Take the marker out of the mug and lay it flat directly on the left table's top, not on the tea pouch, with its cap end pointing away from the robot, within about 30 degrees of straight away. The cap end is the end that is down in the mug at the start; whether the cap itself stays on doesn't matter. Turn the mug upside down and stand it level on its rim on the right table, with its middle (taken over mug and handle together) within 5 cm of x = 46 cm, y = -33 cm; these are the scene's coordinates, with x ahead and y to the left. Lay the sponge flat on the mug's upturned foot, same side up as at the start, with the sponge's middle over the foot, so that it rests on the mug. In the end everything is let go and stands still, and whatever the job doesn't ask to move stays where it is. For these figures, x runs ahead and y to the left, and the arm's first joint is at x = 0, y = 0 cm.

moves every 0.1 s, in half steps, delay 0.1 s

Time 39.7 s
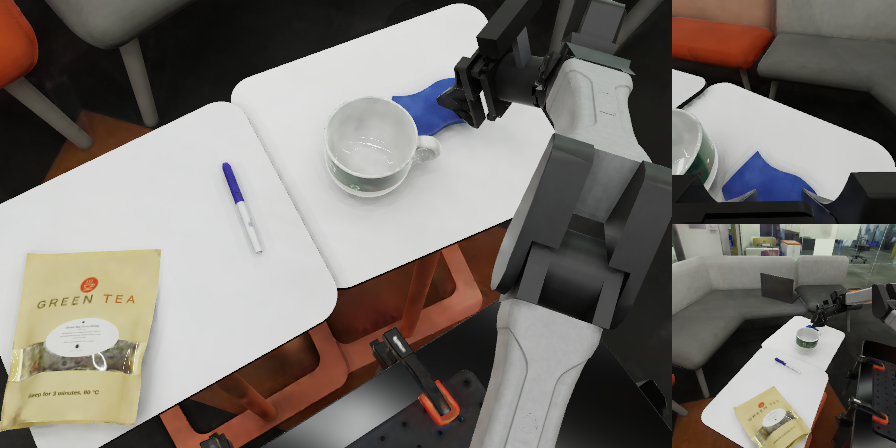C567 R537677372429545554561502579048

R504598478483506497500
R505590479486506497500
R511576480489510498500
R513566479489512498500
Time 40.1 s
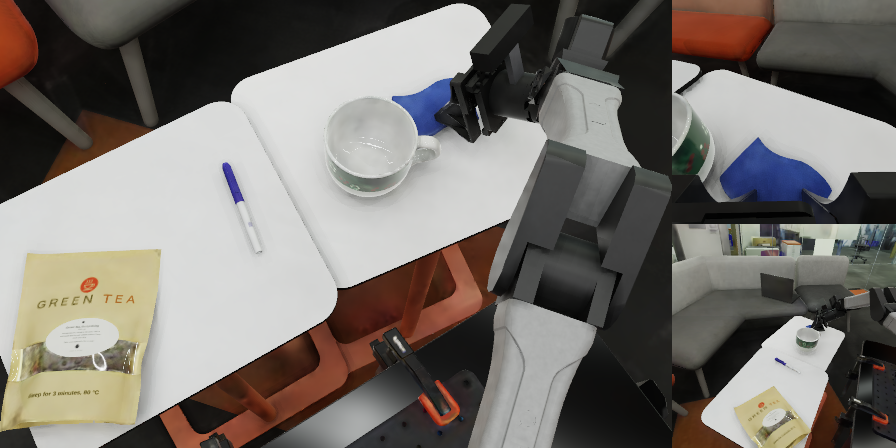C567 R537683371430548553562504578048

R519562475490528500500
R527552472487542499500
R536548468487562499500
R545550474487576499500
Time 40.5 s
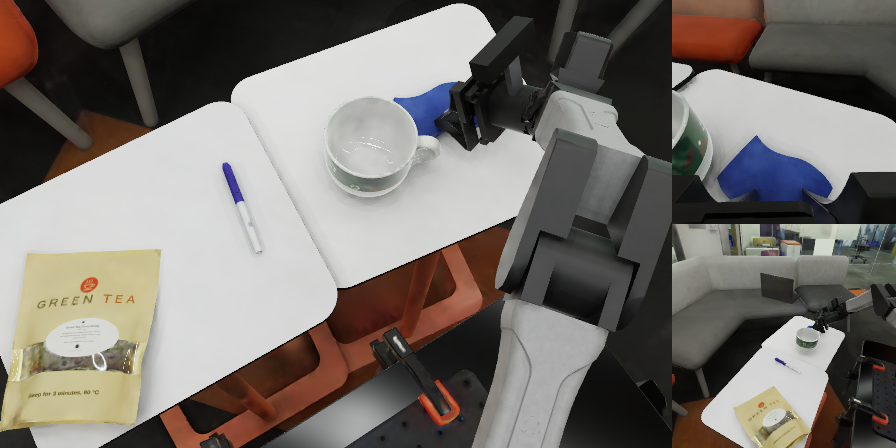C567 R538684369435547560569504572048

R552548477487586499500
R557548481488592501500
R560546481489596498500
R560546478489598498500
